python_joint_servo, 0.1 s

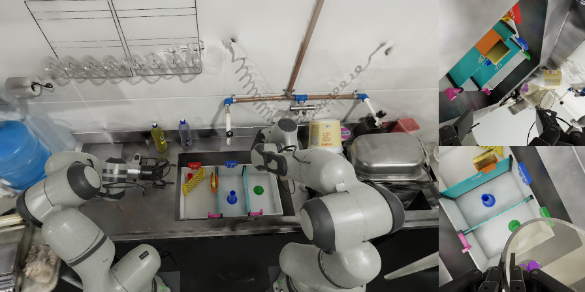R joints -26 -4 34 -142 7 146 -62, 495 -241 178, 14 4 -99, 88 -46 10, 8. L joints 43 35 -29 -125 -59 115 14, 501 203 104, 7 -94 -33, 72 -18 67, 86. Camera -122 16 1250, 56 -3 -83, -5 -100 0
right.servo_j([-0.456, -0.066, 0.585, -2.486, 0.116, 2.556, -1.082])
right.gripper.move(0.008)
left.servo_j([0.756, 0.609, -0.499, -2.185, -1.030, 2.003, 0.246])
left.gripper.move(0.086)

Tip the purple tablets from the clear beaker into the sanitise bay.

right.servo_j([-0.437, -0.140, 0.624, -2.545, 0.069, 2.504, -1.017])
right.gripper.move(0.000)
left.servo_j([0.773, 0.615, -0.497, -2.193, -1.085, 2.000, 0.203])
